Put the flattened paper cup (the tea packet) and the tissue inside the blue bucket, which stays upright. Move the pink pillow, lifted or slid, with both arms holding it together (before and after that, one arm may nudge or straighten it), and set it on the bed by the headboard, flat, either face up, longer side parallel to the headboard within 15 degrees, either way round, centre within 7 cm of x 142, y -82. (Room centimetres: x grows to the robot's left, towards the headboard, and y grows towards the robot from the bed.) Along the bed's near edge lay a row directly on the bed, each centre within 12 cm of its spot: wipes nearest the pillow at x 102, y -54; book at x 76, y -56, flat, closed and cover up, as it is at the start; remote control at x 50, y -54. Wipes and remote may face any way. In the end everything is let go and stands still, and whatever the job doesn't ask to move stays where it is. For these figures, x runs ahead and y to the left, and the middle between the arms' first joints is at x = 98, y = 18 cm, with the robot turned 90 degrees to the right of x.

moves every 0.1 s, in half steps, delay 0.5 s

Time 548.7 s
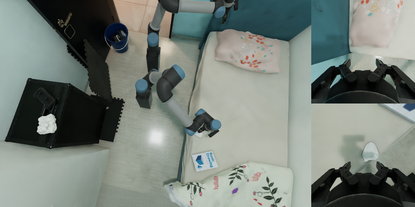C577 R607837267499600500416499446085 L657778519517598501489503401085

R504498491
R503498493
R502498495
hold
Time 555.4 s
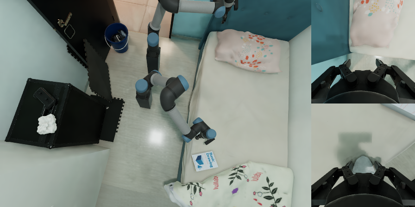C577 R607856256500600501415500447073 L657778519517598501489503401085

R501486498498500499489
R501484498498500499490
R501484498498500499483
R501486498500500500484
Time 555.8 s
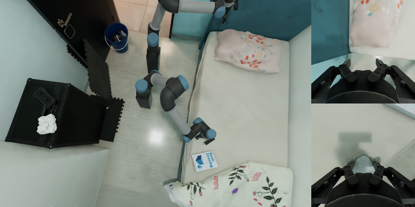C577 R607856256499600501415500447065 L657778519517598501489503401085

R501486498500500500474
R501488498500500500476
R502488496498500499467
R502488496498500499470
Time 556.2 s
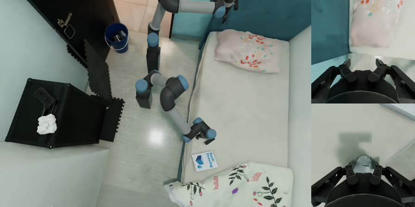C577 R607855256499600501415500447056 L657778519517598501489503401085

R502490496498500499464
R502492496498500499466
R502492496498500499466
R502494496498500499466
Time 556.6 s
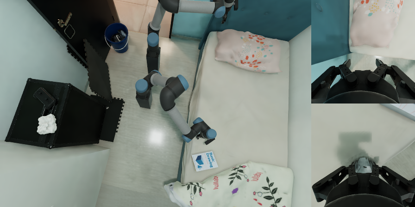C577 R607855257499600501415500447037 L657778519517598501489503401085

R503484499
R503474499
R503464499
R502458501
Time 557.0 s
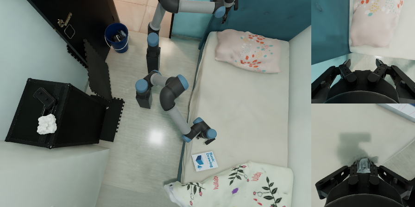C577 R607854256499600501415500447034 L657778519517598501489503401085

R502454501
R502458501
R501470503
R501482503
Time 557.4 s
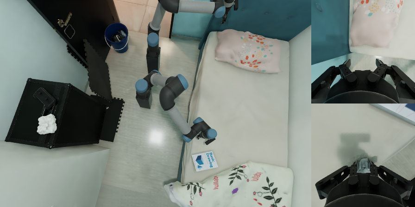C577 R607852256500600500415500447034 L657778519517598501489503401085

R501490503
hold
hold
hold
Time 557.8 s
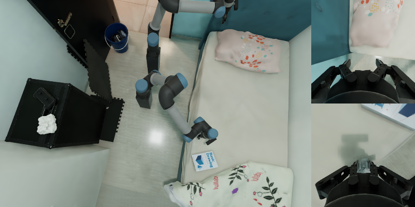C577 R607846256500600500415500447034 L657778519517598501489503401085

hold
hold
R503500508
R511494529500496500490
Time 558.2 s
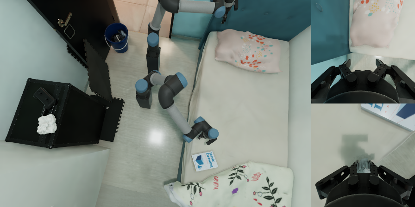C577 R607845256500600500415500447034 L657778519517598501489503401085

R526484564499490502490
R541470610499482502490
R552458660498474504490
R561446710498468505490
R560436760497460507490
R544448714497468507490
R534442746495462507490
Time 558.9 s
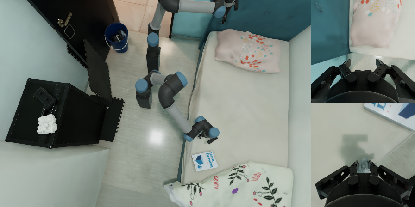C577 R610843260500600499416499445034 L657778519517598501489503401085

R519436779494456508490
R510450730495464507490
R494440773492458508490
R489458703496468505490
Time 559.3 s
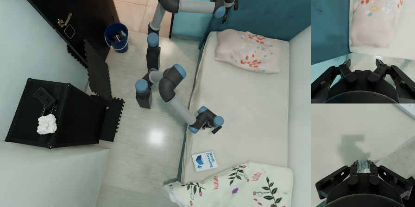C577 R617836286498600498425497434034 L657778519517598501489503401085

R468446751493460506490
R440438795491450505490
R442450746491458505490
R410442784489450504490
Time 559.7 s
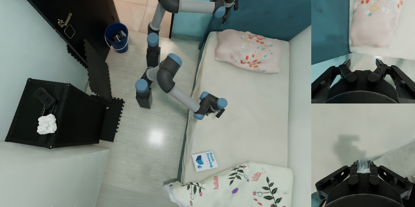C577 R621829315496600495436494423034 L657778519517598501489503401085

R423460709492462503490
R388452744491454505490
R409466683494464504490
R368458721490454502490
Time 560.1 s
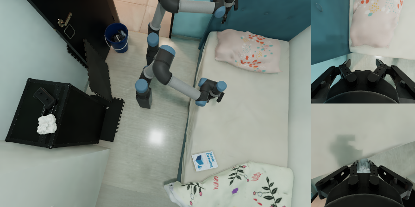C577 R617822346495600491451490414034 L657778519517598501489503401085

R392470667492464503490
R346462701490454502490
R300458720488444501490
R330466679491454500490
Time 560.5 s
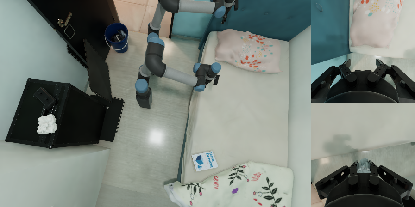C577 R607815374496599487467486407034 L657778519517598501489503401085

R288466684487444499490
R339478628491460500490
R300476633489450500490
R265476628488444497490
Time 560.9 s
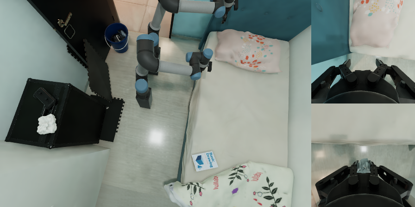C577 R592810398498599483484483403034 L657778519517598501489503401085

R303482599490454498490
R273484590489446495490
R256488572489442495490
R304492549491454496490
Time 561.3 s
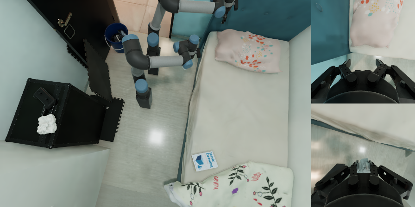C577 R570805419503598479504479402034 L657778519517598501489503401085

R289496534489448495490
R283500516490446493490
R273502499490442493490
R272506483491438492490
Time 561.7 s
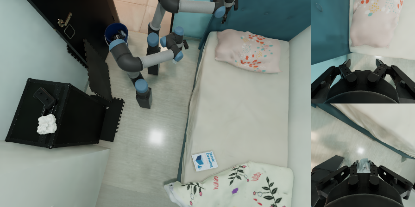C577 R544802432510597476525474407034 L657778519517598501489503401085

R285510467491440492490
R306514454493444490490
R333516446493448490490
R362518446495456491490
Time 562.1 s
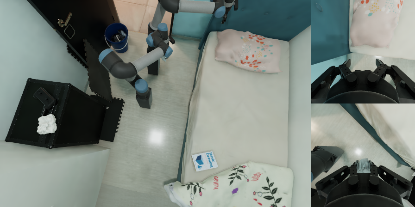C577 R518801437518595476544470415034 L657778519517598501489503401085

R390518447494462493490
R417516455496470494490
R441514465497478497490
R465512476496486498490
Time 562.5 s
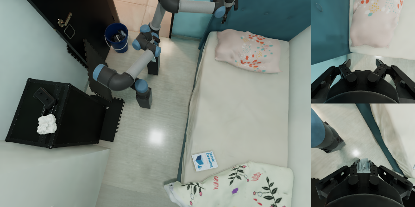C577 R493801434527594478562466429034 L657778519517598501489503401085

R480510485498492499490
R489508491
R494508493
R498508495
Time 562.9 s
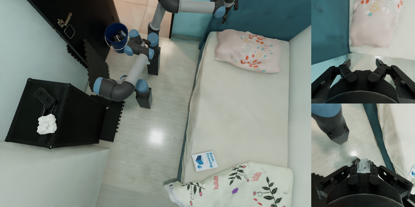C577 R480802428533593482571463440034 L657778519517598501489503401085

R500508496
R499506497
R501504498
hold
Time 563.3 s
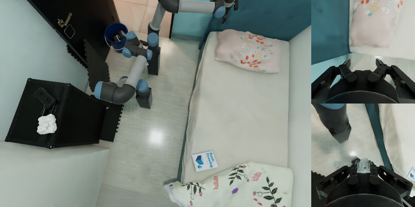C577 R478803427534592483573462442034 L657778519517598501489503401085

hold
R499498506
R500490524499498502490
R497480551501494503490
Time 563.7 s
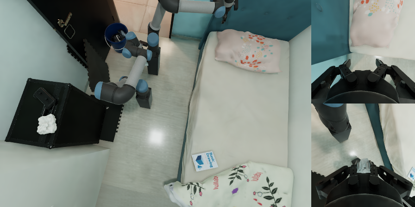C577 R477803426534592482573462443034 L657778519517598501489503401085

R497468586502488505490
R493456626506482507490
R486450666507476510490
R478448704509470510490
R467452743510466513490
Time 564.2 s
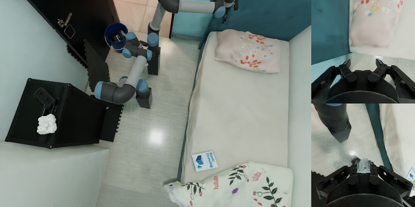C577 R477804427534592482573462443034 L657778519517598501489503401085

R470464697509472510490
R459474722508470512490
R443488748510466513490
R451494701509472510490
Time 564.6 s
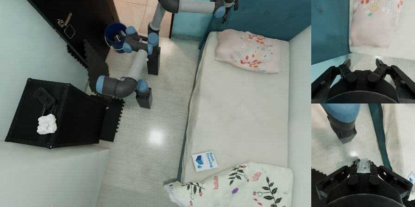C577 R476799442532594486578465449034 L657778519517598501489503401085

R433508737510468513490
R410530764509464515490
R422528717508470512490
R398550746510464513490
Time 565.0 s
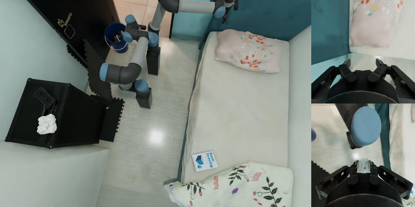C577 R473795468529595493586471458034 L657778519517598501489503401085

R420542681507474510490
R393566713508466512490
R364596740510462513490
R383584697508468512490
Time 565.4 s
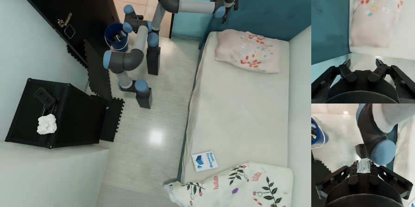C577 R464797497524597500592477470034 L657778519517598501489503401085

R353614715510462513490
R388590656507472510490
R358620674508466512490
R328652682510462513490
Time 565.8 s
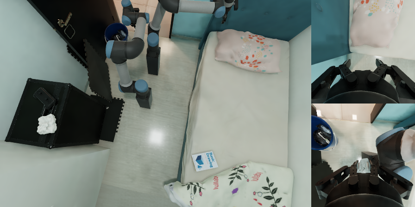C577 R453804521520598505597482481034 L657778519517598501489503401085

R357628647508468512490
R332656649508464512490
R373618604507474510490
R350644607507470510490
